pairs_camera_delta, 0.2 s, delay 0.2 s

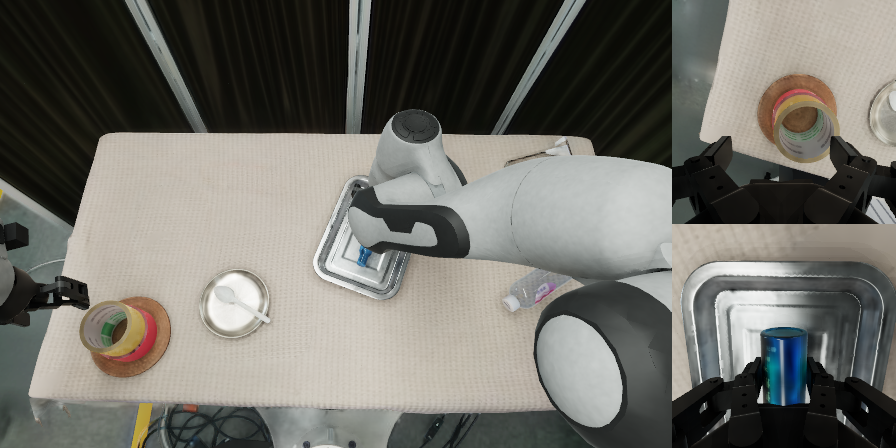R 90 -17 917, -7 38 92, 94 34 -7, 37. L -445 138 678, 1 39 92, 96 -27 11, 85. Camera 873, 0 -39 -92

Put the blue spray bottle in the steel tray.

R: position x=+0 y=-1 z=-1 rotation rx=+0.0 ry=+0.3 rz=+0.4 grip=-37 | L: position x=+0 y=+0 z=+0 grip=-1
